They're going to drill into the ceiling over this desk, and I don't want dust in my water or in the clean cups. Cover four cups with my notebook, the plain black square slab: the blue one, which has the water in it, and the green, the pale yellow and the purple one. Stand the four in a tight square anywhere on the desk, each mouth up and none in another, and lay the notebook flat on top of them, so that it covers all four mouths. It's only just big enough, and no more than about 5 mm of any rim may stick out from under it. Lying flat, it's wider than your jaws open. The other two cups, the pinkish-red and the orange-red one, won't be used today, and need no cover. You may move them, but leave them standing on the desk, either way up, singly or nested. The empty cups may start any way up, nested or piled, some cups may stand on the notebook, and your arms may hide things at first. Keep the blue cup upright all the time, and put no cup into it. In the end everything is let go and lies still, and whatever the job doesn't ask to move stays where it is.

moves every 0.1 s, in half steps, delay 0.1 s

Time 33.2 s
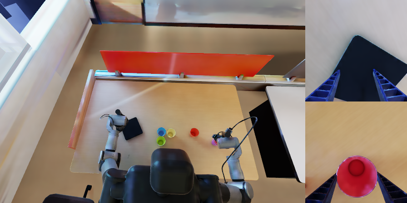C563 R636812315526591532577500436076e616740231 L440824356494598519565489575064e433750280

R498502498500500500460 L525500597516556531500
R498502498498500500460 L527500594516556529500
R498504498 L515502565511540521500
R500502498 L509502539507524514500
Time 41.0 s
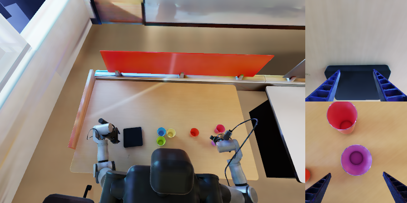C563 R632807309526591531577500436102e618738226 L429824327518598501490500600064e423756262

R511548515
R515562521
R513558517
R511548515
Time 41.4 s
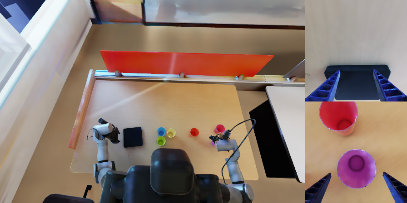C563 R634818312526591531577500436102e616741229 L429824327518598502490500600064e423756262

R509530511500498500460
R505518508500498500460
R502506506500498500460
R498502504500498500460
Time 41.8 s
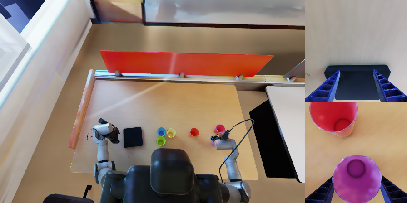C563 R636822314526591532577500436075e615742231 L429824327518598502490500600064e423756262

R498502500500500500460
R498502500500500500460
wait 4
R498482500
R500464500
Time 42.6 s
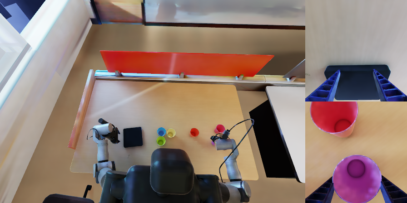C563 R635821313525592531577500437075e615742231 L429824327518598502490500600064e423756262

R466452500502484498490
R428456499502470498490
R385470496500456500490
R371478497500448500490
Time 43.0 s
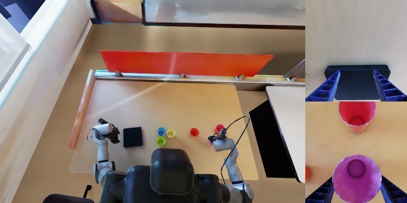C563 R622813313520591536588500452075e616740228 L429824327518598502490500600064e423756262

R361484494500446500490
R363486493500446498490
R361490496500444498490
R360492500502444500490
